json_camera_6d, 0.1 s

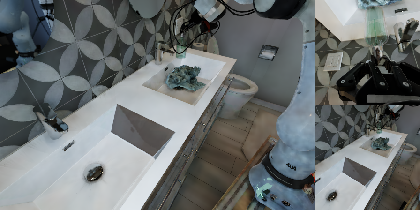R 159 -462 1018, -48 19 86, -73 45 -51, 29. Camera 647, 0 -76 -65
{"arm": {"position": [0.159, -0.462, 1.018], "rotation": [0.484, 0.872, 0.077, -0.731, 0.451, -0.512], "gripper": 0.029}}

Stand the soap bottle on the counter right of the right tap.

{"arm": {"position": [0.124, -0.482, 1.053], "rotation": [0.461, 0.886, 0.059, -0.756, 0.426, -0.497], "gripper": 0.000}}
